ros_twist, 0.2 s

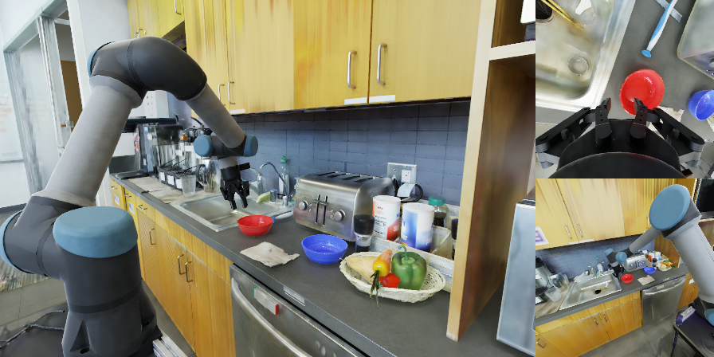R 530 385 100, 9 -25 -97, 33 -91 26, 47. Camera -55 -538 416, 61 77 -19, 78 -63 -2

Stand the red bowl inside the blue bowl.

twist: {linear: {x: 0.001, y: -0.003, z: 0.000}, angular: {x: 0.00, y: 0.00, z: 0.00}}
gripper: {position: 0.047}
